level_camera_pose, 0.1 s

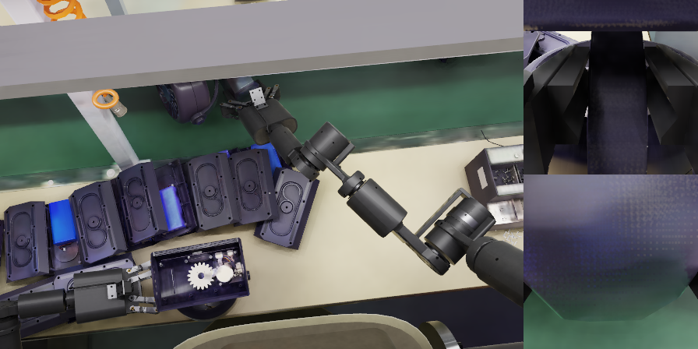R -46 1125 597, -38 53 76, 91 9 39, 66. L -172 1115 147, 97 18 17, 17 1 -99, 27. Camera 1232, 0 95 33, 100 0 0
R488781399462553576591509539066 L457779287597518517517501401027

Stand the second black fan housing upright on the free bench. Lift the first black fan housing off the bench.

R494775398470546584593494537024 L451779288598518506506503400000
